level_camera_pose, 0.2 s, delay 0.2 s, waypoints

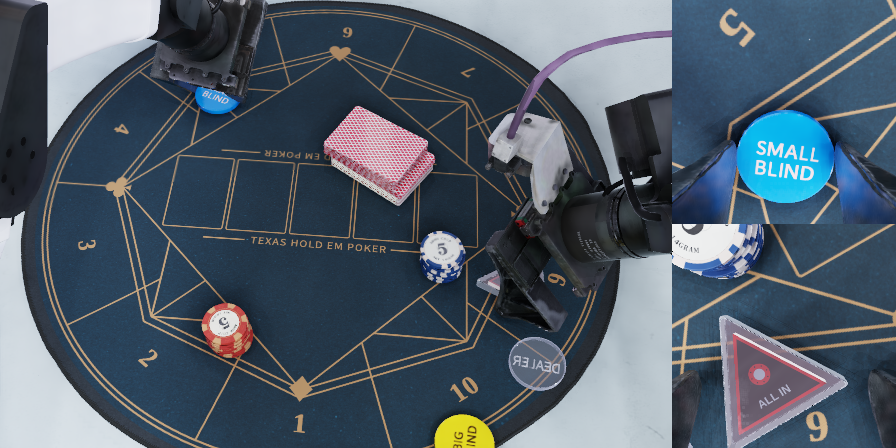R 176 711 430, -58 74 35, 55 3 84, 86. L -129 713 666, 16 82 54, 96 1 -29, 49. Camera 731, 0 83 56, 100 0 0
R544678357442574535555503584086 L468678416516582554596501471049

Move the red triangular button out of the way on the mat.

R544678358442574536555503583033 L468678416515582555596501472007
